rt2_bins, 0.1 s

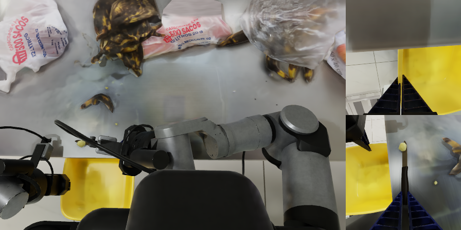R 225 161 18, 11 61 -78, 99 -13 3, 12. L 128 333 -66, 8 -17 -98, -1 -99 17, 5. Camera 137 -9 861, 21 3 -98, 1 -100 -3

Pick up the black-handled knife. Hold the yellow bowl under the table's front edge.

0 121 129 128 127 128 138 255 128 128 128 128 128 128 255
